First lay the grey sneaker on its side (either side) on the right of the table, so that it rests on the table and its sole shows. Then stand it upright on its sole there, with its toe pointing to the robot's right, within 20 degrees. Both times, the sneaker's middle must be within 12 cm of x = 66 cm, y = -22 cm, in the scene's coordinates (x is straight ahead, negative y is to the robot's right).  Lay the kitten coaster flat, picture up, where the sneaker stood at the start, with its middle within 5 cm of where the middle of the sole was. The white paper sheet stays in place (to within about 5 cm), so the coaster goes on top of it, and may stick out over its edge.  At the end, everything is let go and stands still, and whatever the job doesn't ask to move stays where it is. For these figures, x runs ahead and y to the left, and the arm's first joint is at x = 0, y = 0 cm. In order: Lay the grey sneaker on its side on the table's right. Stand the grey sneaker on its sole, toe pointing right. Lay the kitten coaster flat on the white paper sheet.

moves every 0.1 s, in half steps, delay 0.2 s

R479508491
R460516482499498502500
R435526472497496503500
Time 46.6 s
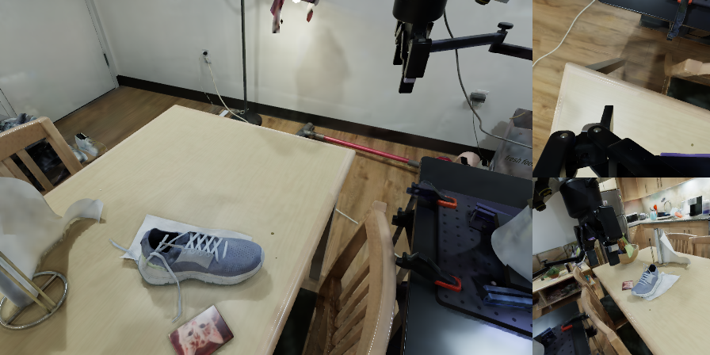C541 R564564388513598514486516402088e652460319

R417534465495498503500
R408536460495498503500
R428528471
R426528473494502501500
R422528472493502502500
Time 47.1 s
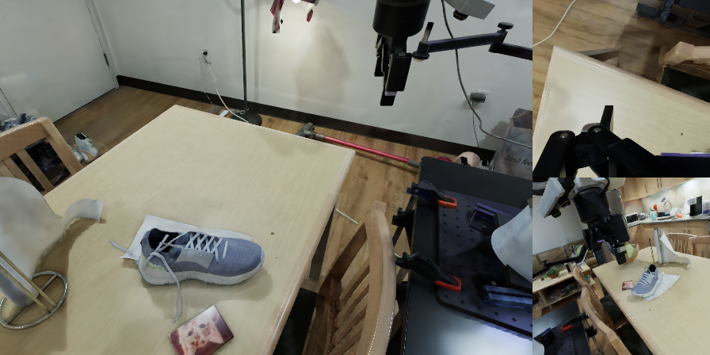C541 R552569382510599513490514402088e645457323

R412532466495500503500
R428526471
R426530470496502502500
R422532469495502503500
R412534466495500503500
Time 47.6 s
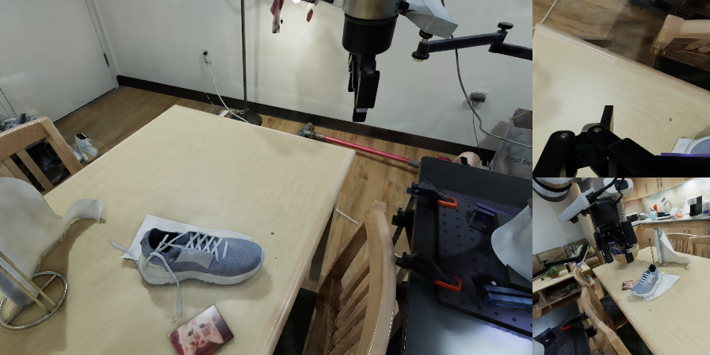C541 R540574377509599511492512401088e634454328

R429528472
R426530470494502501500
R420532468493502502500
R411536463495500503500
R429530470
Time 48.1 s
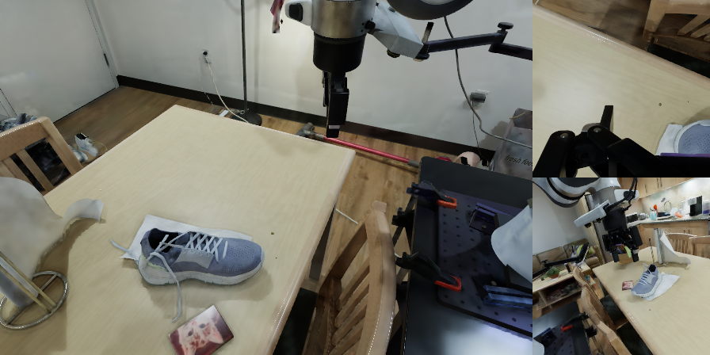C541 R528579372507599509494510401088e622454332

R427534468496502502500
R423534467493502502500
R413538464493502502500
R429530472
R426534470496502502500
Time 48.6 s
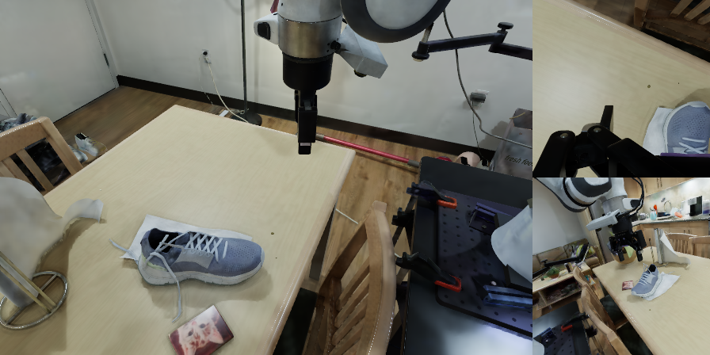C541 R515584366505600507497507400088e610455335

R423538467495502503500
R414540462495502503500
R430534468
R427536468496502502500
R423538467495502503500
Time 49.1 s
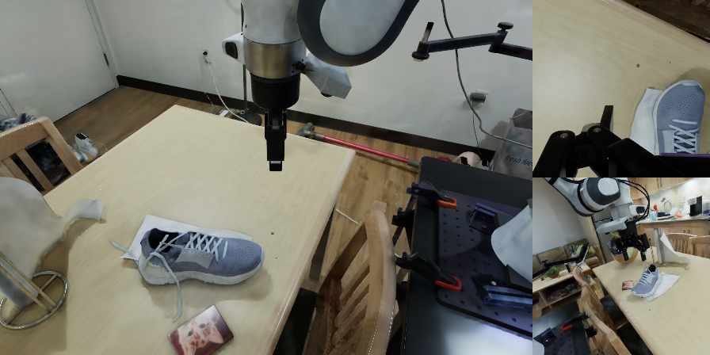C541 R504590362504600506498506400088e599458337

R413542464495502503500
R431534471
R427538468496502502500
R423542467
R416546464495502503500
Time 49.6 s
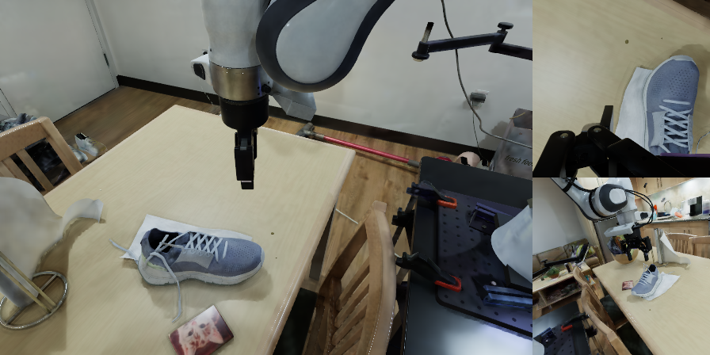C541 R491596356502600504500504400088e586463338

R432538469
R429542470
R426544470494502501500
R422546466
R432540469
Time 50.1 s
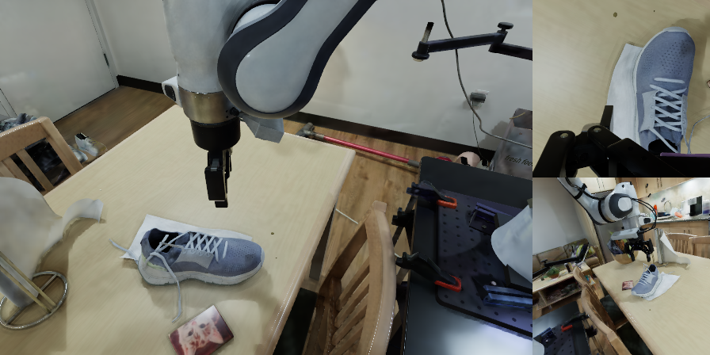C541 R479603351501600503502503400088e576470339

R439540473
R450536476
R455532479
R463528482
R469524484498504499500
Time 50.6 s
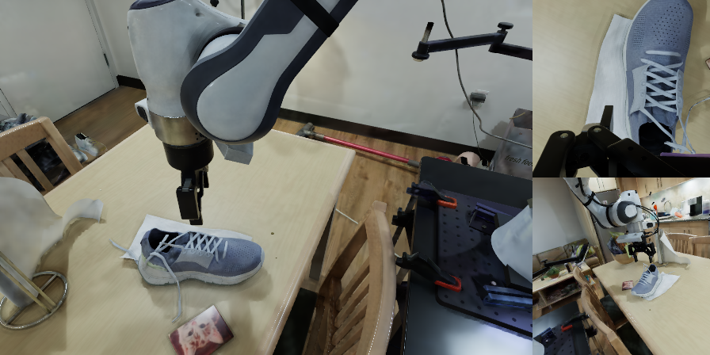C541 R469610347500600501503501400088e567477339

R475518487
R479516488
R483514489
R483514489
R486514488
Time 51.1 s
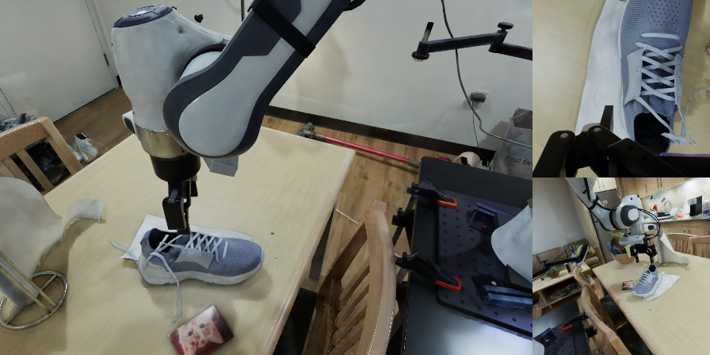C541 R464613345499600501503501400088e563481339

R489512491
R495508493
R499506494
R501502496
R501502496
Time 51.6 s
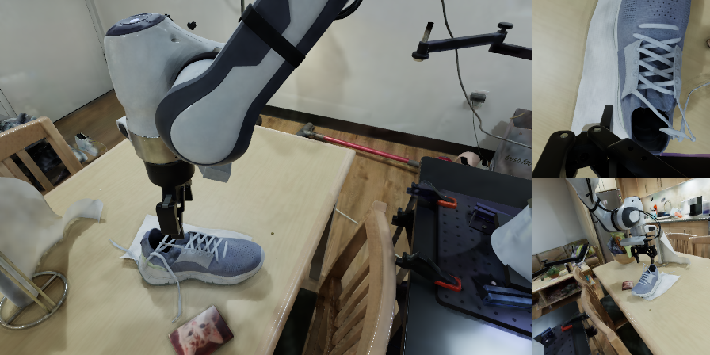C541 R462614344499600501503501400088e562483339

R504502495
R504502495
R503502497
hold
hold
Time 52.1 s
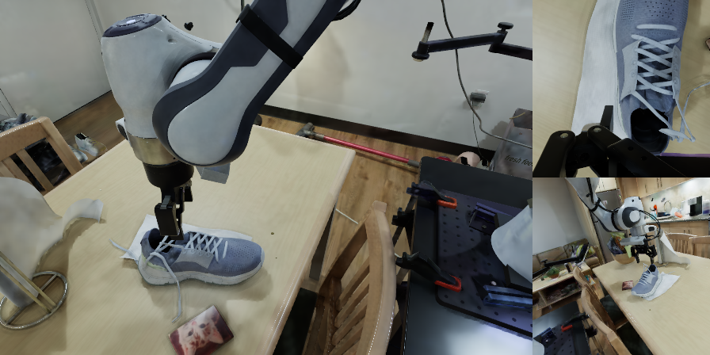C541 R462615344500600501501501400088e561483338

hold
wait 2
R502530504
R503560505499498502500
R502560507
R496570507
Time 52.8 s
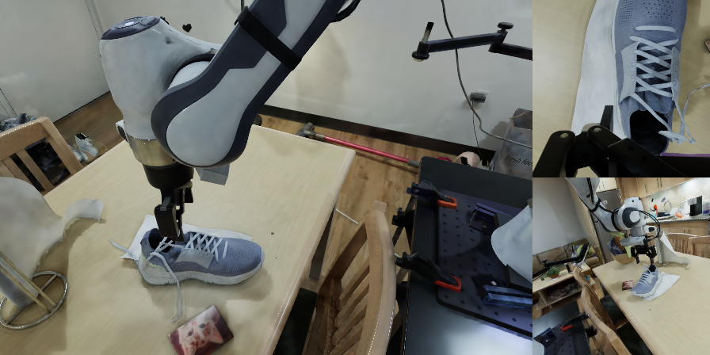C541 R463617343502600501501501400088e560485339

R492568509
R488564511
R488546511
R488538511
R488532511
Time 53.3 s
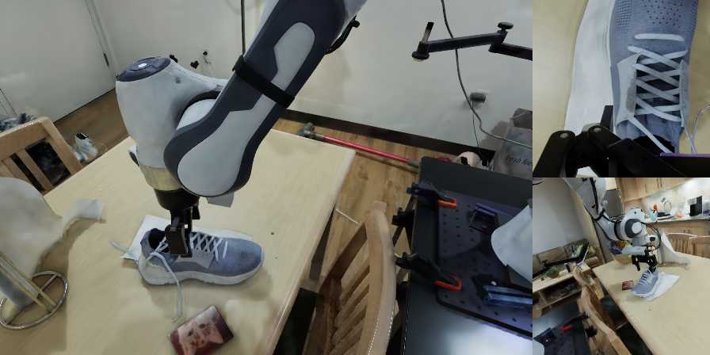C541 R464628343502600500501500400088e556490339

R490528509
R490528509
R490526509
R490524509
R491522511
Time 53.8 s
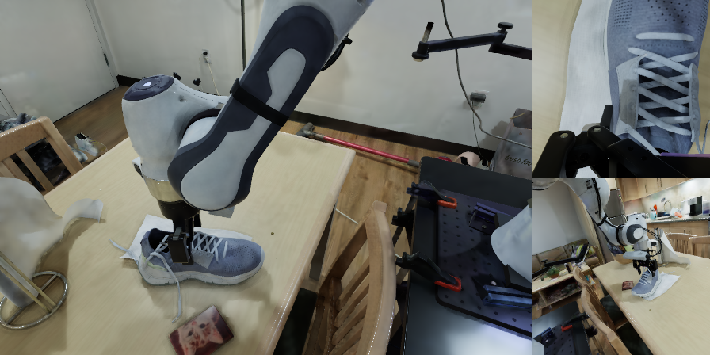C541 R463634343502600499500499400088e554494340

R491522511
R491518511
R492512509
R492506509
R492502509502496504500
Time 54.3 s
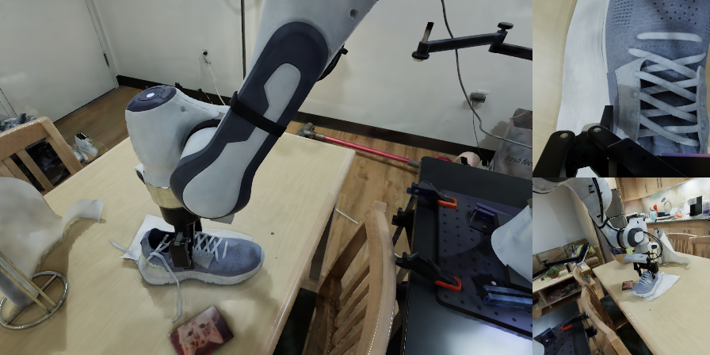C541 R463638343502600499500499400088e552496340

R492500509502496504500
R492502509
R495502509
R496502507
R501502506
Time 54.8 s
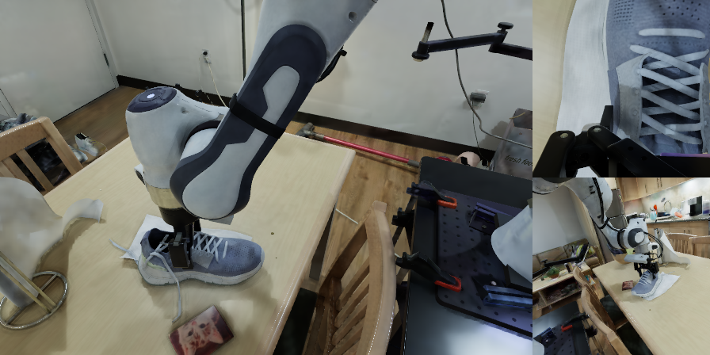C541 R462638344501600499500499400088e552497340

hold
hold
hold
hold
R503500500500500500460
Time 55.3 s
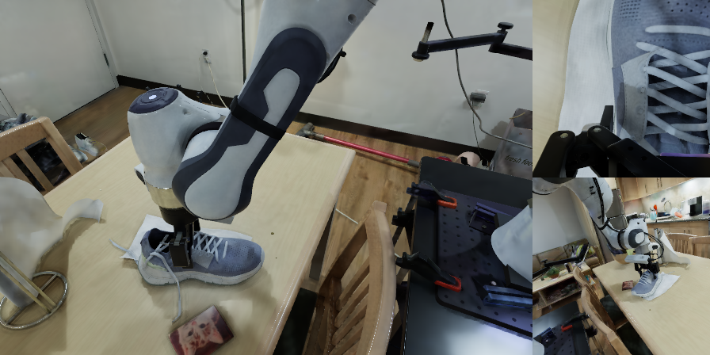C541 R462638345500600500502500400088e552497340

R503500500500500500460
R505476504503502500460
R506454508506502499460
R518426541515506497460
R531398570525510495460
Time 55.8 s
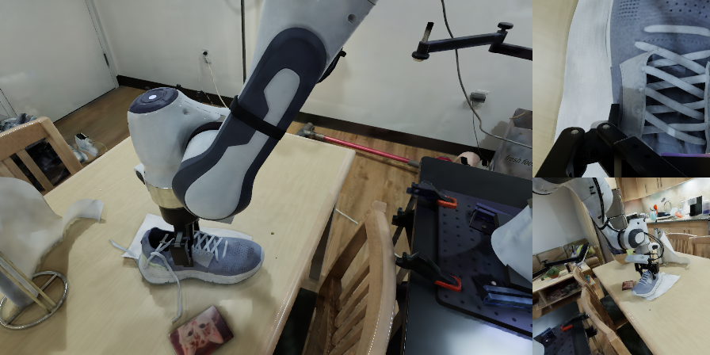C541 R462638345500600500503500400078e553496340

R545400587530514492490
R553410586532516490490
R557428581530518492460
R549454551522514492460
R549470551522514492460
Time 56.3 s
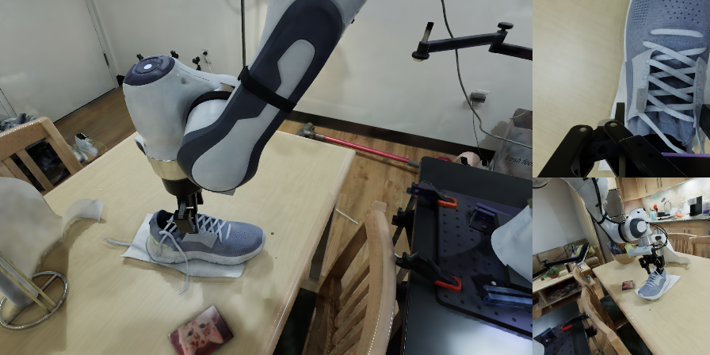C541 R464625362502599517500517401062e556490338

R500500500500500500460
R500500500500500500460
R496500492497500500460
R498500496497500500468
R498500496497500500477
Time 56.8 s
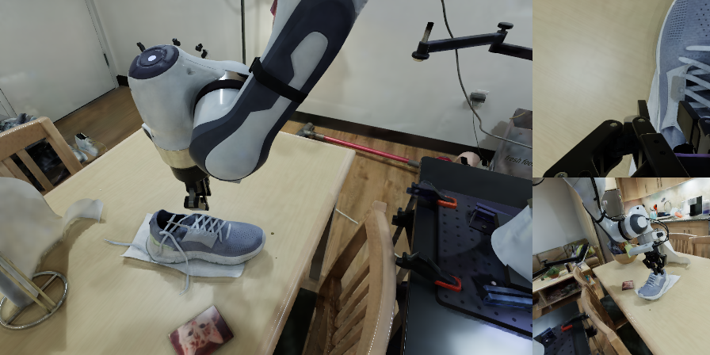C541 R467624367504597523498523403023e558487337

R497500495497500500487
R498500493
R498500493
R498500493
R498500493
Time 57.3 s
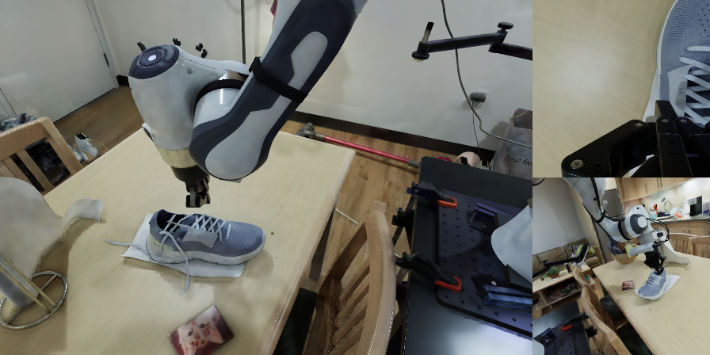C541 R467624367504597522499523403000e558487337

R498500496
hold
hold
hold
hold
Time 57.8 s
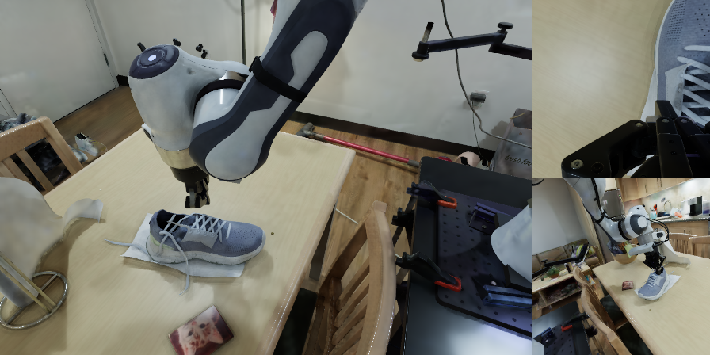C541 R467624367503598522499522402000e558487337

hold
hold
hold
hold
R500482497500502500540
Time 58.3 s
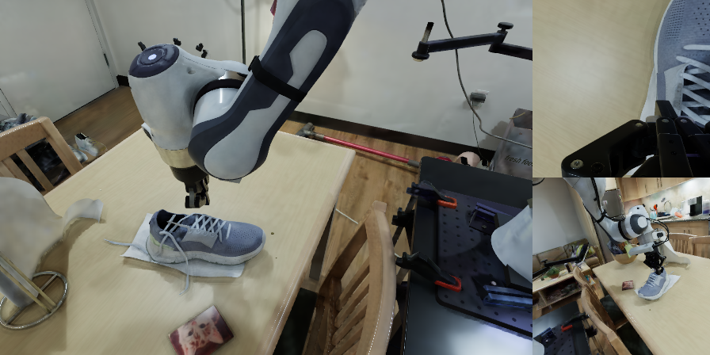C541 R467624366503598521498521402000e558487337

R498466496500502500540
R498452490494502501540
R500442484490502500540
R500444474483502499540
R498450467477504499540
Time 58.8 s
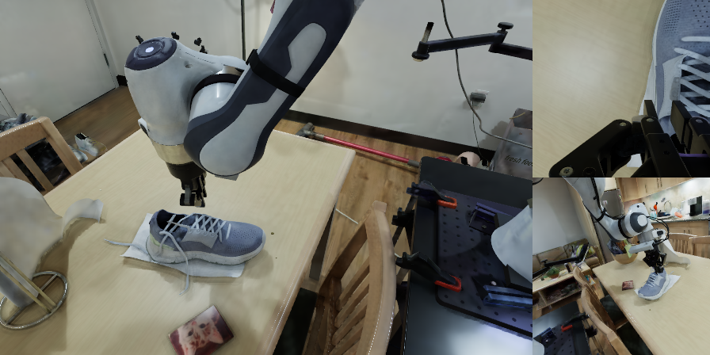C541 R464620365501598519497519402030e559486338

R500466469477504499540
R503478474480504499540
R507488480484502497532
R507494480487502497524
R504494480487502497514
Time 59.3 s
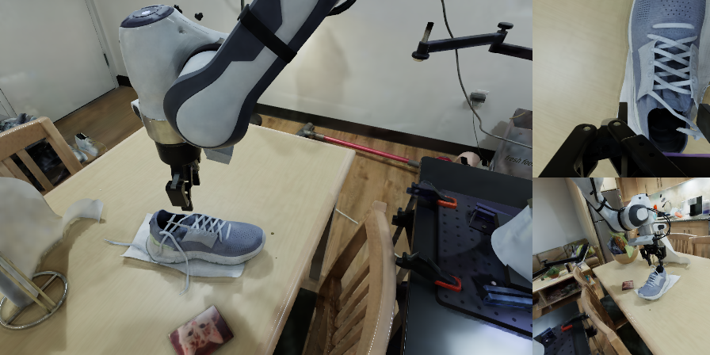C541 R462614360499600506495505400074e561483341

R504494483490502497506
R506496489493500496500
R509496495
R510498498
R511498499
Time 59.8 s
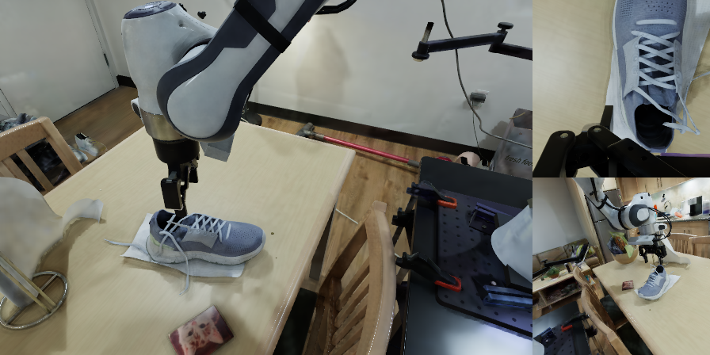C541 R461614357498600499495499400088e562483343

R511498499
R508498499
R506498499
R503496500
hold
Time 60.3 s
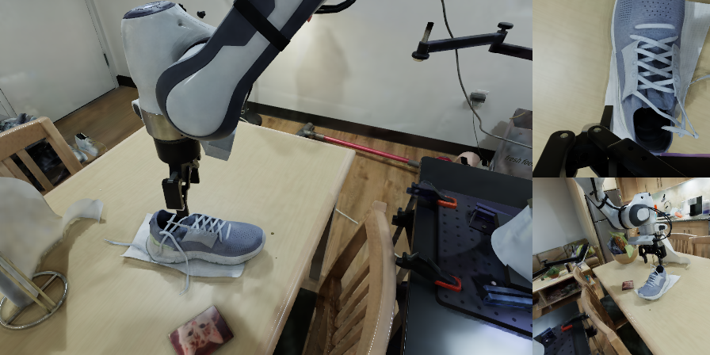C541 R462614357500600499495499400088e562483343

hold
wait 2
R503528500500496500500
R504560498503492500500
R504564498503492500500
R500582500502494501500
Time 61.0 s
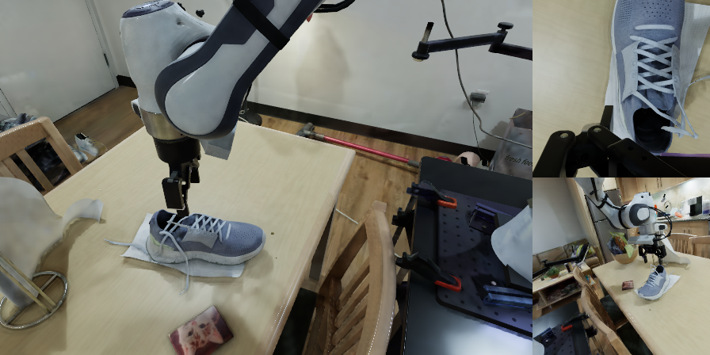C541 R463615357501600499496499400088e561484343

R494586501503496503500
R490584502503496505500
R488564505503496505500
R485556506505496504500
R484548507505498504500
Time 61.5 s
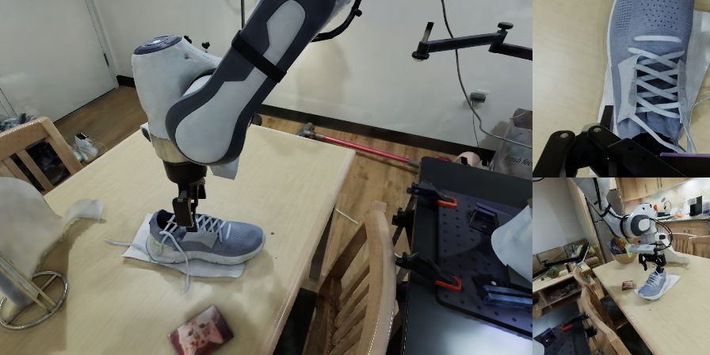C541 R465627356502600498498498400088e558489344

R481544507505498504500
R482544509506498505500
R482542509506498505500
R484540507506498505500
R485538508506498505500
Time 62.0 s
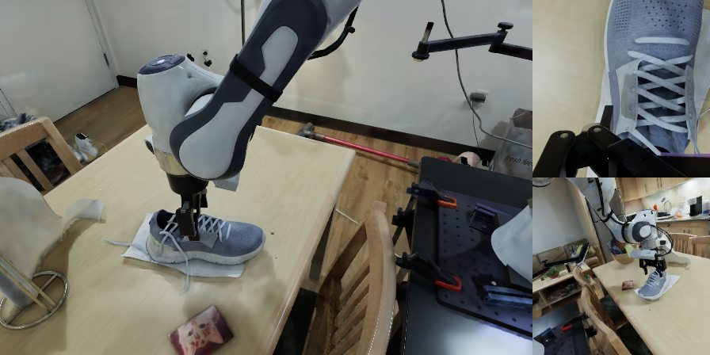C541 R465632356502600498498498400088e555493344

R485536508506498505500
R485534508506498505500
R485528508505498504500
R485524508505498504500
R484520510506498505500
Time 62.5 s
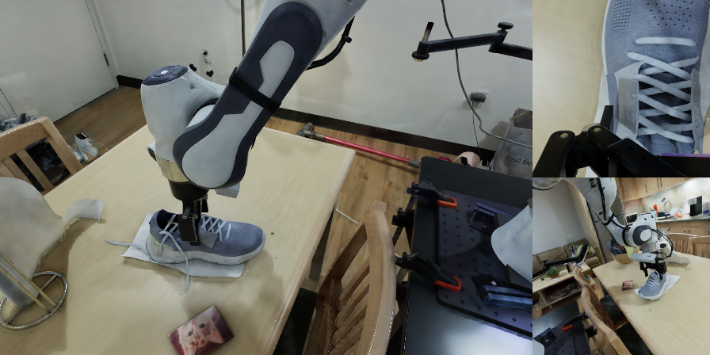C541 R465636356502600497498497400088e554495344

R487518510506498505500
R487518510505498504500
R488518508505498504500
R491516508506498502500
R494512508
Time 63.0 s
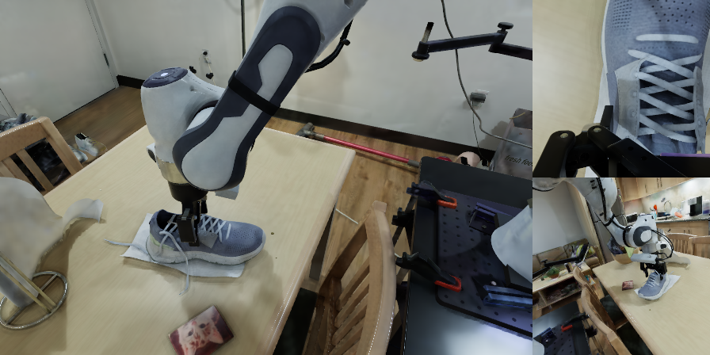C541 R464637356501600498498498400088e553496345

R495506506
R497500503
hold
R500496497
R503496497
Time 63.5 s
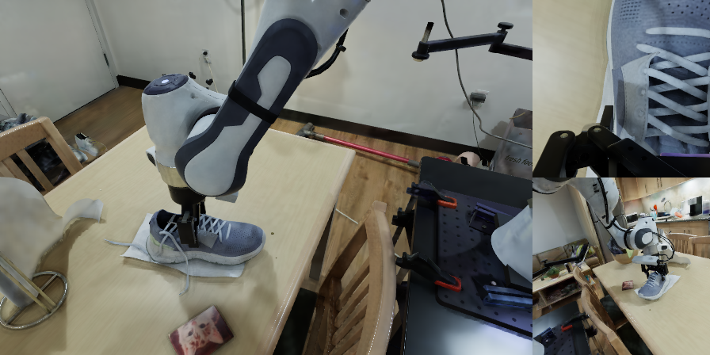C541 R463639357500600500500500400088e553497345

R503498497
R503498500
R504498501
R504498501
R504498501
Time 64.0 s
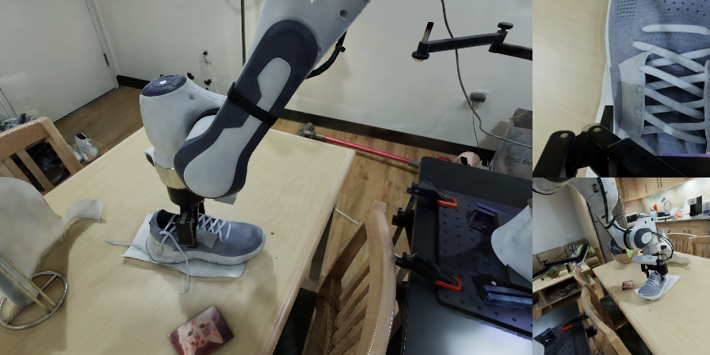C541 R462638357500600500499500400088e552497344

R503498500
R503498500
R503498500
R503498500
R503498500
R503498500
R503498500
R504498498500498500460
R506498499500498500460
R507474504501500498460
R508452509504500498460
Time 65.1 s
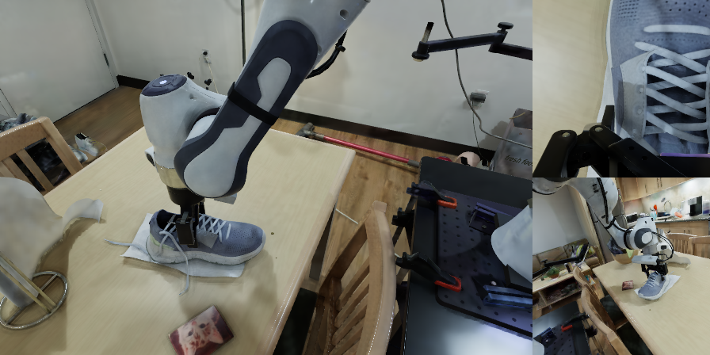C541 R462638357500600500499500400078e553497344

R522422539515504497460
R532398568525508495460
R542404584532510493490
R548420586532512493490
R549442582532512493490
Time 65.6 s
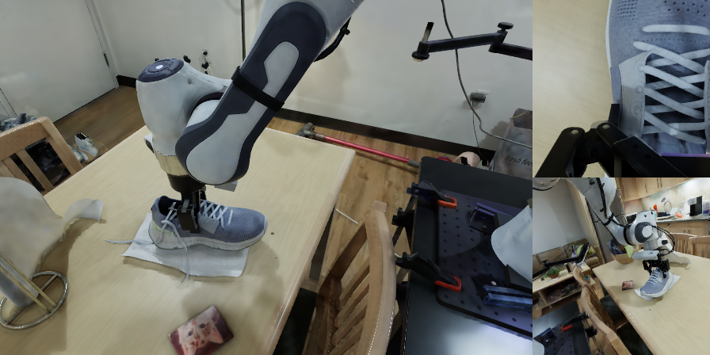C541 R465629366503599510497511401078e555492342

R538466555522508495490
R536478553522508495490
R535484561525508495490
R537482575529510493490
R526482556522508495490
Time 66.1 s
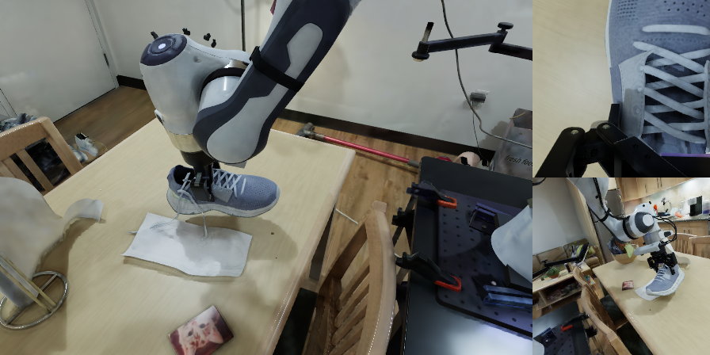C541 R472622381508596527492528404078e558487338

R525486557524508496490
R526490566527506496490
R530494577531508494490
R521498559524506494490
R520502561525506495490
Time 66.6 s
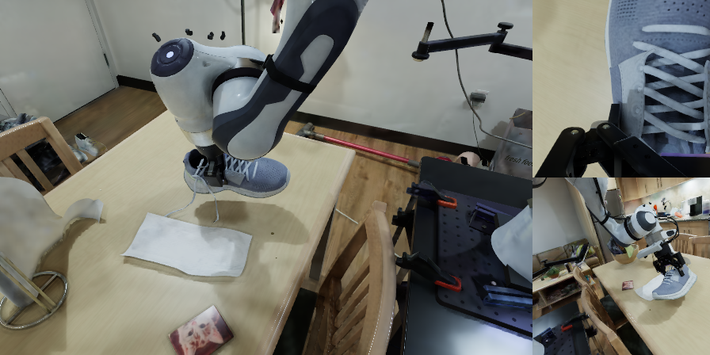C541 R479620395513590542488544411078e558487336

R520504566528506495490
R523506579532508493490
R514506561525506495490
R512508564525506495490
R511508571528506495490
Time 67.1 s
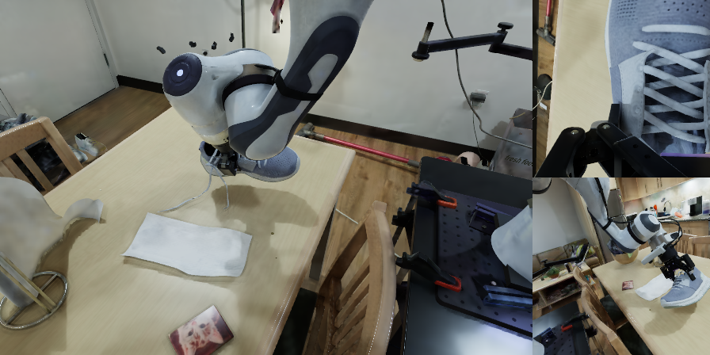C541 R486621408519582555485557420078e555490334

R512508583534506494490
R502508564528504495490
R502514567529504493490
R502516569532504493490
R508518582535506493490
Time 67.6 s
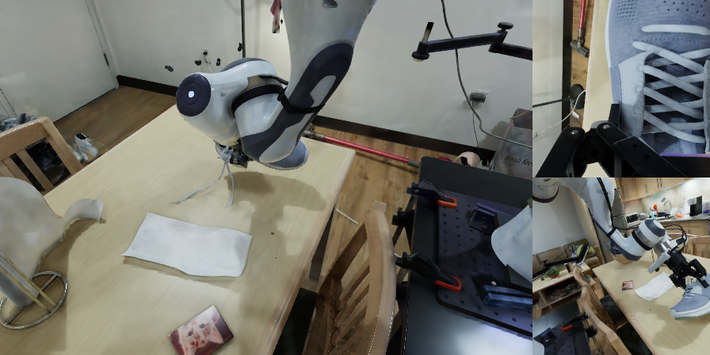C541 R492623421525572565483569430078e552496332

R499516564528504495490
R499524564529504493490
R499528570532504493490
R501530574535504493490
R495526559529502493490
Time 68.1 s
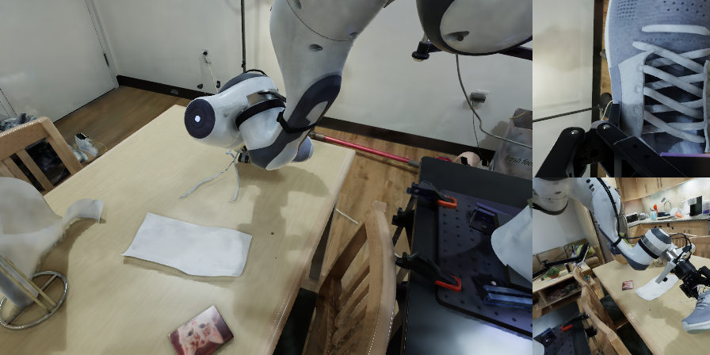C541 R497626432530561573482579441078e548505332

R492530550526500493490
R488530542524500494490
R488528537521500494490
R488526534518500494490
R486524530517500496490
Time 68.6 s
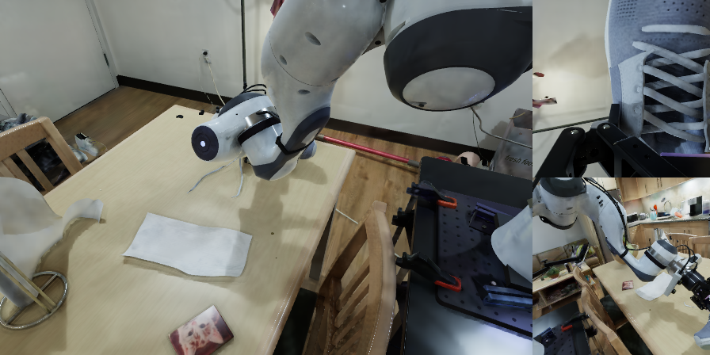C541 R501631443536548580483588455078e544518332

R487522525514500496490
R486520523511500496490
R488520521510500498490
R489520519508500496490
R491520521508500496490
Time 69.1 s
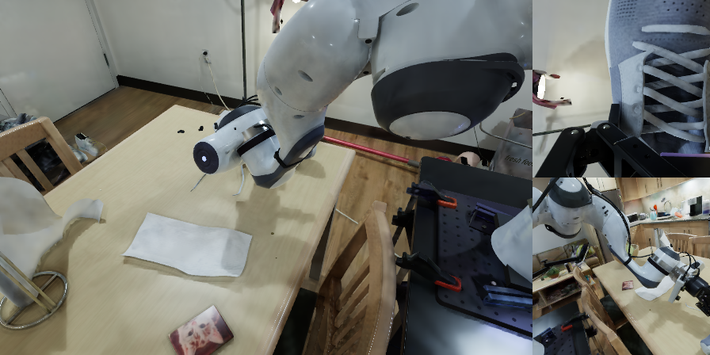C541 R502633447537542583484591462078e543525333

R490518515505500497490
R488516511
R488512505
R487510503
R487510500
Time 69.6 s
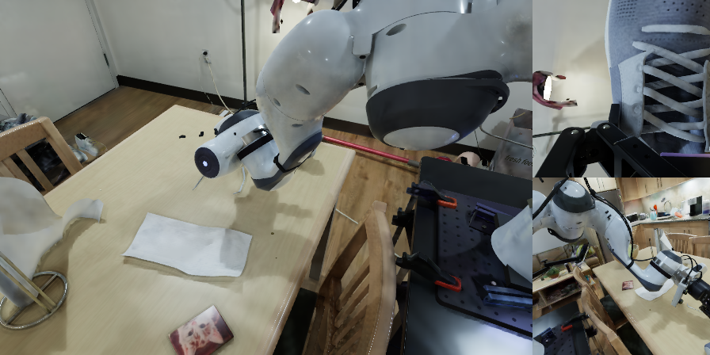C541 R502635449538539584484592465078e542529334

R489510501
R490510500
R494510501
R498508499
R501506498
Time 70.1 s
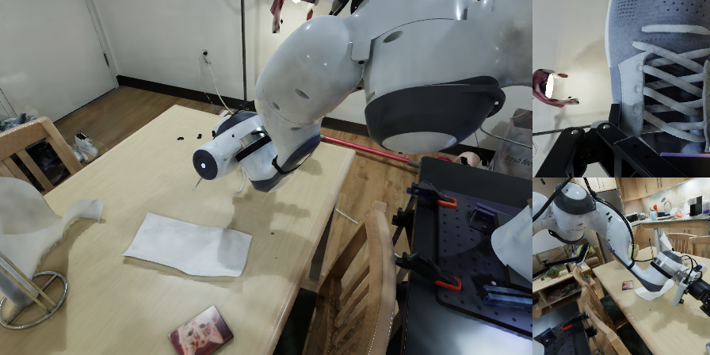C541 R501635450538537585485593466078e542530334

R501504498
R503502497
R503502497
R501502496
R501502496
R501502496
R501502496
R501502496
R501502496
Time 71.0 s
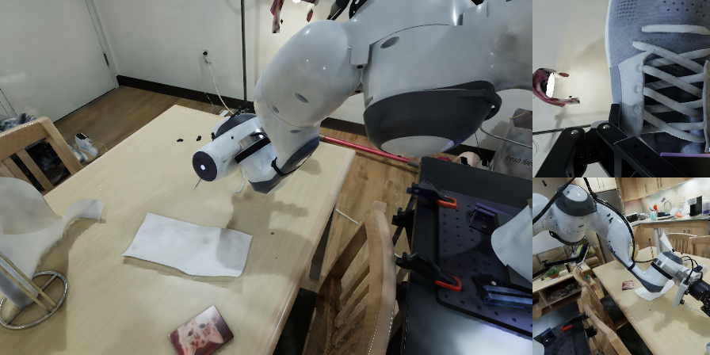C541 R501636450538537585485593466078e542531334

R501502496
R501502496
R501502496
R501502496
R501502496
R501502496
R501502496
R501502496500500500514
R501502496500500500511
